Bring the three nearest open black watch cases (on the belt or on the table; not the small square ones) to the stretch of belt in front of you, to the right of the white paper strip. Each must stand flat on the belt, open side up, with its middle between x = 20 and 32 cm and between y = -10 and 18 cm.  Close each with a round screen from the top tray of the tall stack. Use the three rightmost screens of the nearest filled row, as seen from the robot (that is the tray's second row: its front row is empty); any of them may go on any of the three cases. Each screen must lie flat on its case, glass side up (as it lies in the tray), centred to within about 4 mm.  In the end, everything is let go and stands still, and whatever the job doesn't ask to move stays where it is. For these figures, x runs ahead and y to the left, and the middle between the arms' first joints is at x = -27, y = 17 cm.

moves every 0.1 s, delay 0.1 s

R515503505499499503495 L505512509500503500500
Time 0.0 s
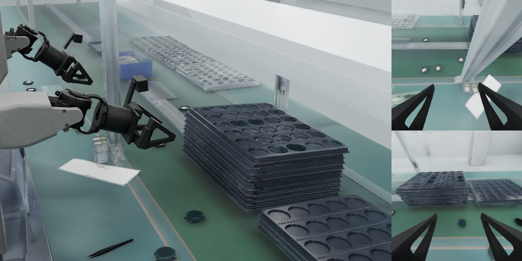C521 R486604510586535536538502407089e338595457 L422604616575560528536498407089e283588558

R529505511498499505495 L510523517500505499500
R553504518497498507489 L515541533502508500491
R567500522497498508492 L521547540502511500491
R575505525496497511487e596521519 L523552544502512500490
R584508528496497513492e607516522 L522551546503511500500
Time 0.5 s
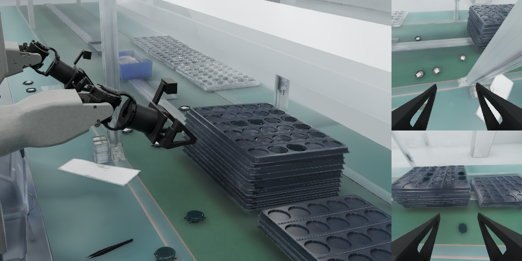C521 R500609515581546536539503408075e355601461 L427621627577561518524498403079e285591573

R593510530495496515487e619509524 L526550541503512499491e522505560
R602510534494496517492e630502528 L529551538502513500494e529505558
R611510536493496518487e640492531 L539542522502514500492
R594505529494497515492e618490525 L531521512502508499500
R602506531494496517495e640475495 L536514500501508498500
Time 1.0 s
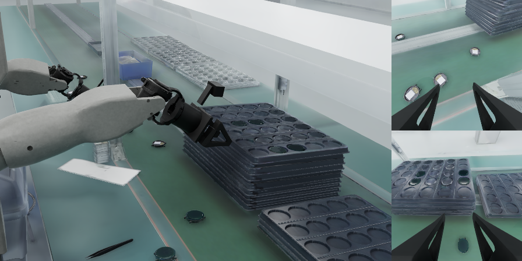C521 R521614523572559537542505409053e382604467 L439645644579561504504502400066e297593599

R586502525495497513500e619475487 L528509496500506498500
R584504520494498511500e611471490 L535518486500507500500
R569501508494500508500e588474490 L528505491501505499500
R566504507495500506500e578473497 L540505482501507498500
R550500502496500503500e557479496 L530500488501506498500
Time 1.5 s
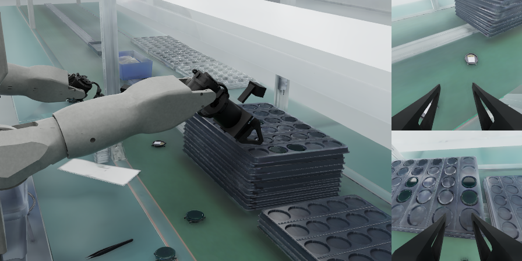C521 R541618533562568538545509411051e410600467 L454651639580560496493502400065e310596604

R535500501497501501500e538484497 L538507481500507499494
R518497498 L528502487500505499494
R508502499 L538507480500507499500
R502504501 L530502484500505499500
R503504502 L531505485501505499500
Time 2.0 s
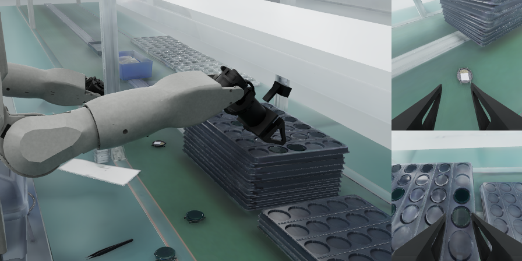C521 R552619533561571535544507410051e424594466 L468654631579560488483504402058e322598607

R505501502e509495491 L533501483500506498500
R506499503e510494489 L522504488500504499500
R506498499 L512499496
R508497493 L505495499
R505497496
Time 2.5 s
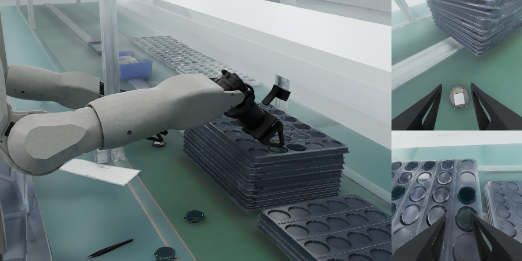C521 R552621536559572536545508411051e426593464 L479655625579559483477504403058e332599607

R503497499
R502497499
R502497499
R502498499
R502499499
hold
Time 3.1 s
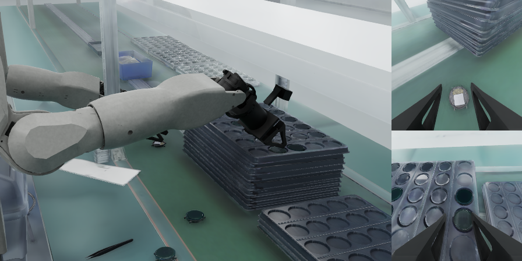C521 R553621535560571536544508411051e426593464 L479655625579558483477504403058e332600607

hold
hold
hold
R501502496 L496507499
R503502492 L491514498
R504504490 L492517498
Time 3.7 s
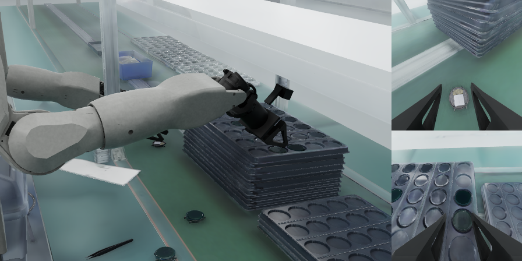C521 R554620534561571535544507410051e427592463 L479655625580557483476504403058e332600607

R503506492e506495485 L493518499
R501507496e506495485 L498512499
R500506497 L500507498
R501505496 L501504498500500500479
R499505499 L500503499500500501479
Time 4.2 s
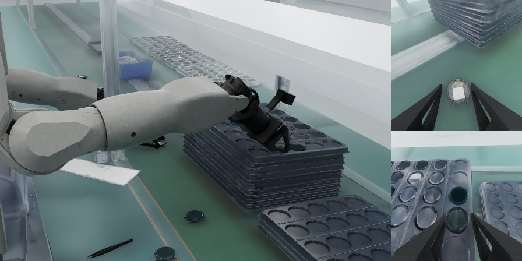C521 R555623532561571535544506411051e429591458 L476661626580558484477504403054e331600606

R498506500e503496491 L500502499500500501488
R498507501e505495489 L500502498500501500495
R499507498 L500497498500501500495
R501504495 L499493499500500501495
R499506496 L500484498500500500505
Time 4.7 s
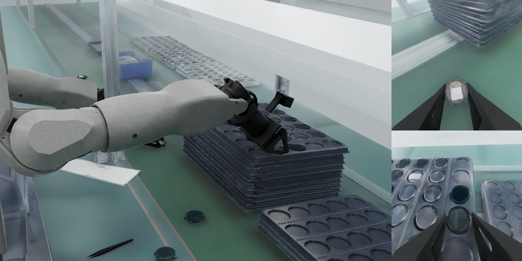C521 R554624532561571536545507411051e430590456 L476661626580558484477504403042e331600606

R498507496 L501477498
R498506497e503496490 L501484499
R498505497e503496491 L498495502
R500504494 L498500501
R499505496 L498501500
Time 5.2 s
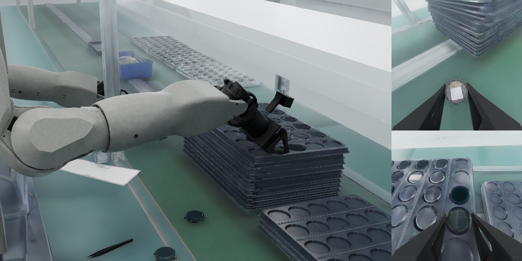C521 R555624532562570537545507411051e431589454 L478654625580557484476505403042e330600606

R499505497
R499505497
R499504497
R499504497
R499504498
R499504498
R500503497
R500503497500500501486 L488496506
R500503498499500501486 L477492513
R499503499500499501493 L458487519501501501500
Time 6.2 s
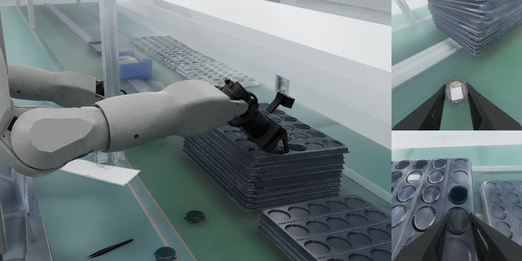C521 R555624532561570536544507411044e431589453 L475653626580557483476504403042e327599607

R499503499500500500494e505495491 L446483521
R499496499500500500494e506493488 L443482510
R500495498500499500494 L459490501
R500489499499499500504 L462491493499500501500
R500490500 L473492490
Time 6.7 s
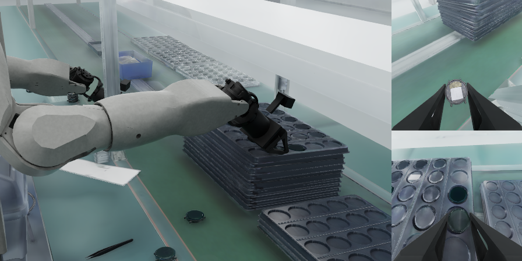C521 R555624531561571536544508411043e432587450 L453646634579559484476505403042e306593612

R498483500 L470484489500499499500
R499485502e506492487 L474492489
R498480501e507490483 L468487485500498499500
R500481502502499499500 L473490486
R502484504 L467488481500498500500
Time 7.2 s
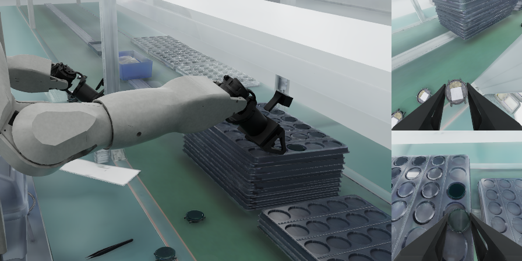C521 R553623529560573533543505410043e434585447 L440639628580558485478505403042e293589607

R501488509503499498500 L474492482
R500490511503498498500e508491491 L471489478500498500500
R499491511503498499500e510489489 L477492483
R501488508503498499500 L482491471500497500500
R508485500502501497500 L485495457499496500500
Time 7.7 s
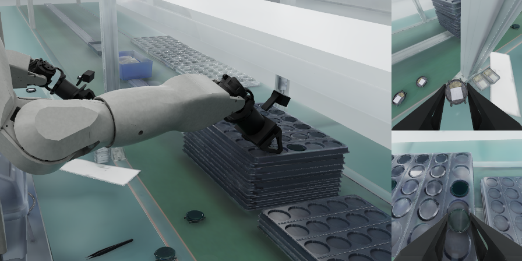C521 R552622530559573535544506411043e435583444 L427635621580558488482505402042e280584600

R501494504 L500501443499496500500
R495502506e508490489 L513508434498497500500
R495504503e508489488 L523510437499497500500
R501500497 L530505445499496498500
R508493494 L524500456500497498500
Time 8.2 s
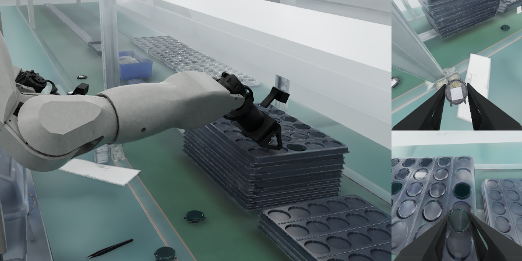C521 R552621531559572536545507411043e437581441 L430638593580559492487504401042e278586584

L515497464
R496504504e506493493 L507497480
R496505502e505494493 L503498494
L502498503
R505496496 L501499502
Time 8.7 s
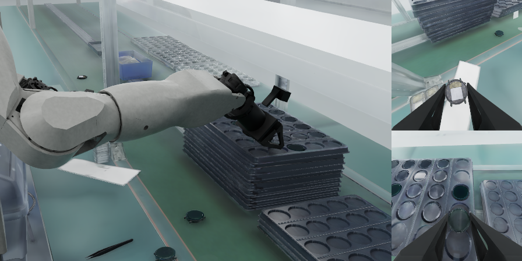C521 R552620531560572536545507411043e439579440 L435638580581558493489503401042e283590576

hold
R498502502
R497502502
hold
hold
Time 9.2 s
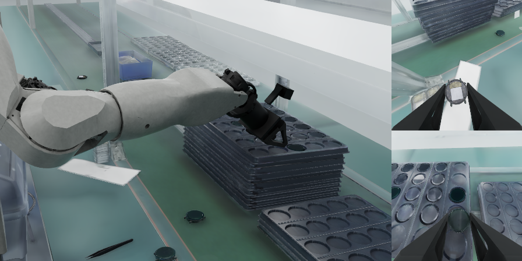C521 R553619530561571535544507410043e439578440 L435638581581558494489504401042e284590575

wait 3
L513501492
L525503483
L544504472499502499500
L556506464499503499500
L561506463500503499500
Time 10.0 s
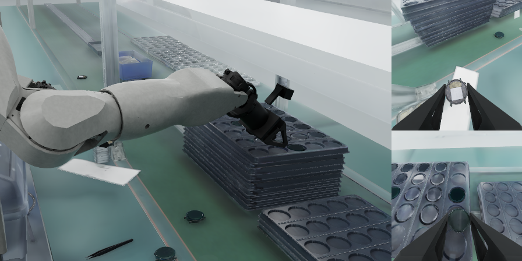C521 R553619530561571535544507410043e439578439 L445640573581559493488504401042e292594573

L563505465500502499500
Re501500500 L540502479e539512497
L539503477499502500500
Re501500500 L524502488e524506506
Re501500500 L511507496e514503511
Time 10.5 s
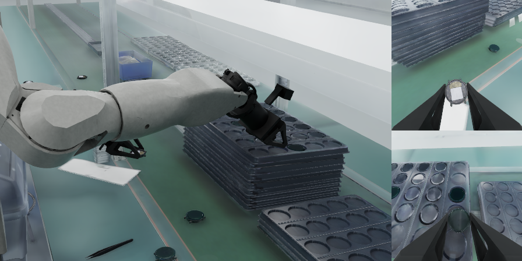C521 R553619530561571535544507410043e439578439 L467642559581558489484504401042e314602570

L525502486
Re501500501 L522503484e524504505
Re501500501 L515501490e517503511
L528498482499503499500
L545507476501503500500
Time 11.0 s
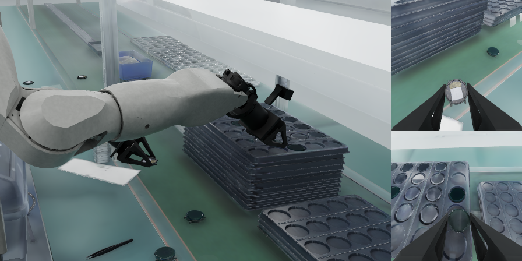C521 R553619530561571535544507410043e439578439 L475644553580559488483503402042e325604572

L560509467501503500500
L565499455499503498500
L556504459498503498500
L547513470499503499500
L528524483e536495501
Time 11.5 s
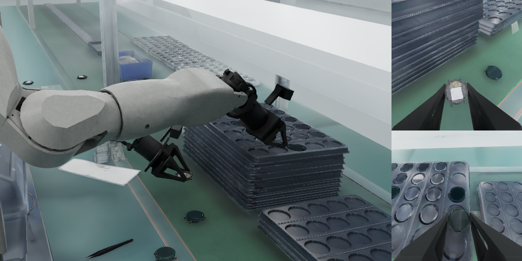C521 R553619530561571535544507410043e439578439 L500648538580558485479504402042e349604566

L513534493501502501500e523497509
L503529501
L500521504
L501509501
L500507499
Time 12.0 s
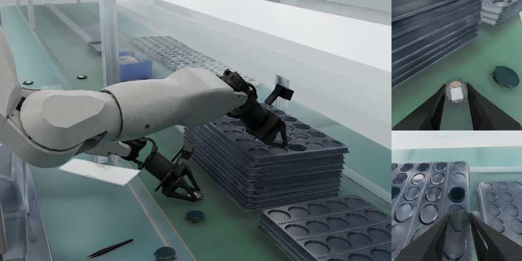C521 R553619530561571535544507410043e439578439 L505660536579560484476505403042e358602567

L500505499499500500514e503500510
L500505499499500500514e504500511
L501502499500501500510
L500502503
L499496502
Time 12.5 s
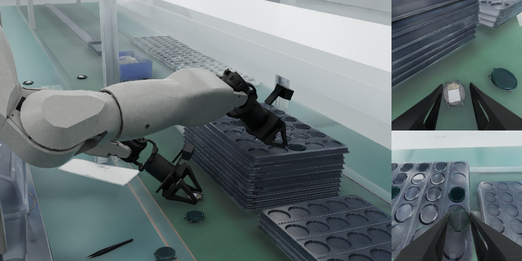C521 R553619530561571535544507410043e439578439 L506660534579558483476504403055e359602569

L499490500
L500482500e499501511
L501476500e499501512
L499486501
L501494502
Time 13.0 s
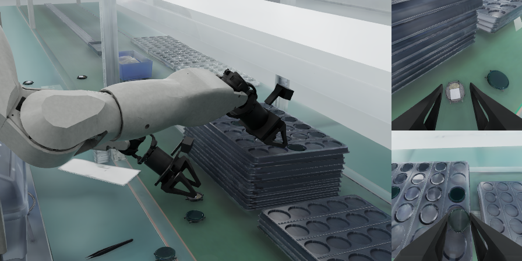C521 R553619530561571535544507410043e439578439 L505655535579559483477504403055e358603572

hold
hold
hold
R486498499500499500500 L487496508
R471497498500498499500 L474494517500498500500
R449498497501496500500 L456491532500497500500
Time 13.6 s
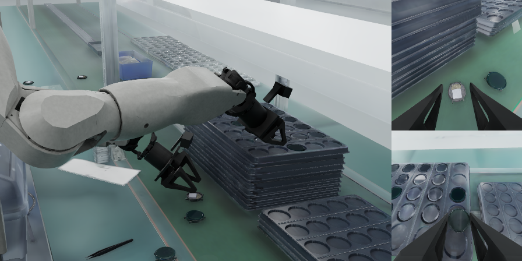C521 R551617531562570536545506411043e438578437 L504651536580557483477504403055e355603574

R435503491500496500500 L441497537500497502500
R427505491499495500500e466495454 L433499541501497502500
R426505493500494500500e466492455 L434495542501497501500
R431515496500494500500 L436492539500497501500
R438528497500495499500 L436491539500497501500
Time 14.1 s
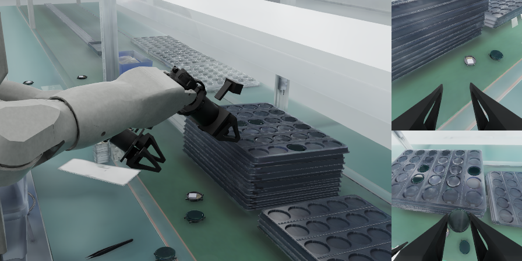C521 R522615529560568542552507415043e424578421 L478645554581557487482504402055e328603586

R448545502500495499500 L436492539500497501500
R454560506500495501500 L435492538500497501500
R466564507500496501500 L437493536501497502500e437476518
R482540503 L458496521e459483509
R485539504500498500500e485513509 L460496520500498501500
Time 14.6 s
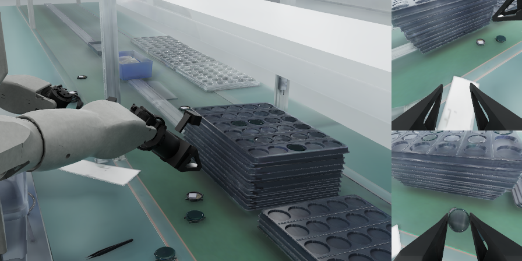C521 R500638531557568547558506419043e413580415 L450641574581559493488505401055e300595596

R493521503e489509507 L474494510
R496529501 L473491516
R494536501 L468497518500499501500
R498526500 L477498514
R498512500 L488500504
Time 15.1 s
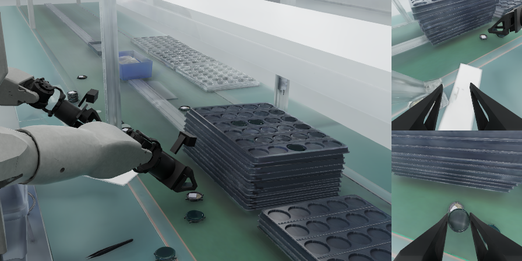C521 R498651531557567547559506420043e410584419 L437637582581559495490505401055e287589600

R499498503 L497502495
R502497501 L500500496
L500500498
hold
hold
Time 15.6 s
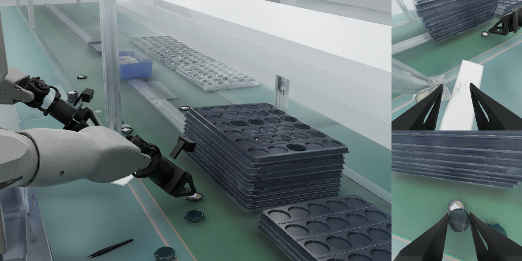C521 R498653532557567547559506420043e409585420 L435638582580559495490505401055e284586601

R501503503 L495500515500497500500
R503506506 L490501531500494500500
R504506508 L482502554501489500500
R503507509 L473505563501487501500
R501505507 L476508567500485501500
R501504504 L482510567500485501500
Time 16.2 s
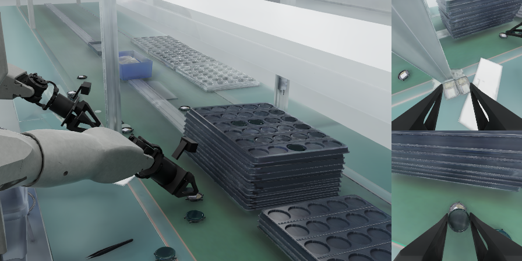C521 R499654534557567547559506420043e410586423 L429637603581558507506504400055e280584601

R501502502 L498515566500485501500
L511519567500485501500
L527521563500485500500e539528487
L536520561501485499500e549531488
L539519557500485499500
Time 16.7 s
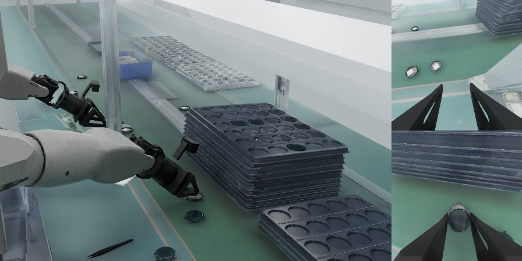C521 R500654535557567547559506420043e410586424 L431646635576559527531505405055e285587599

L526512535500491500500
L525512535500491500500
L515508527501494500500
L514513531500493501500
L519508529500493499500
